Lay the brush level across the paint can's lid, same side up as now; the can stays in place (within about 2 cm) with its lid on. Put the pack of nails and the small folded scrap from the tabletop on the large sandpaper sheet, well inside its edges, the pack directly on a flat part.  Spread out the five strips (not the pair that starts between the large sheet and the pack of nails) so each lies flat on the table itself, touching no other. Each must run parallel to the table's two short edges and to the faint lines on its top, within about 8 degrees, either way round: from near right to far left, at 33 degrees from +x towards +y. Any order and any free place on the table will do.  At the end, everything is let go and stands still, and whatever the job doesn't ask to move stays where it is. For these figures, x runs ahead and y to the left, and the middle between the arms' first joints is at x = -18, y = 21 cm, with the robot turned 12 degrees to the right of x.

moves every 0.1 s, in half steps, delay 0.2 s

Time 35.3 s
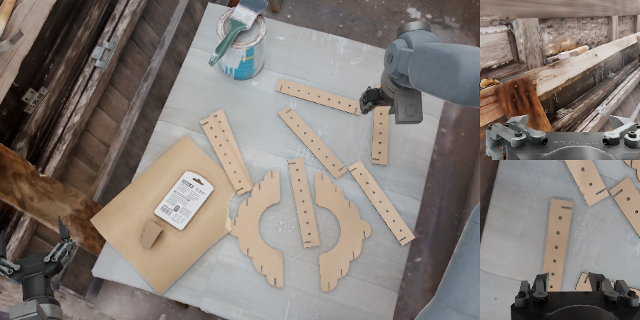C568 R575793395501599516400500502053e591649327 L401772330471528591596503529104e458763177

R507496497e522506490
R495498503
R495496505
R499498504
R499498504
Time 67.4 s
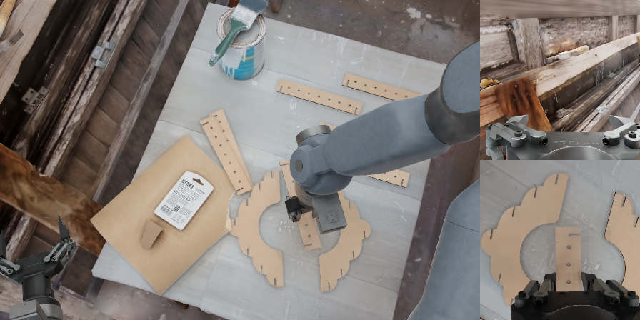C568 R532796335500600500404500472033e575641329 L401772330471528591596503529104e458763177

R456504410498438500490
R456504410498436500490
R454504412498436500490e433512509
R458504414498442500490e433518509
R458506414498446500490
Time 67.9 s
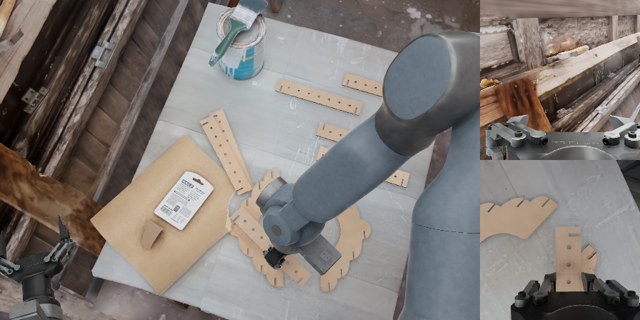C568 R520796315500600500433500426033e558641331 L401772330471528591596503529104e458763177

R466512426498456500490
R469518437498466500490
R479528461500482500490e476552518
R487534475e502562523
R496530489
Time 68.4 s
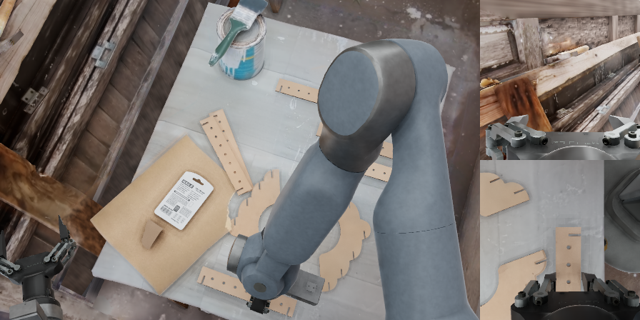C568 R511800297500600500468500405033e542647333 L401772330471528591596503529104e458763177

R496520497
R497510504502502500514
R499504504500500500513e511512506
R500502502500500500510e513508505
hold
